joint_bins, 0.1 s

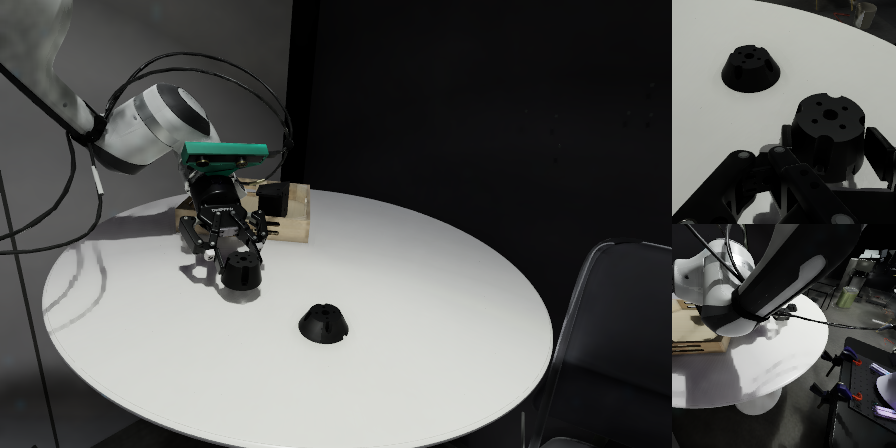R joints 39 41 -28 -94 -27 91 -45, 547 -23 51, -35 -79 -50, -92 40 1, 56. Camera 194 -374 319, 82 44 -36, 51 -85 12

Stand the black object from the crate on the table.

128 129 128 127 128 129 128 47
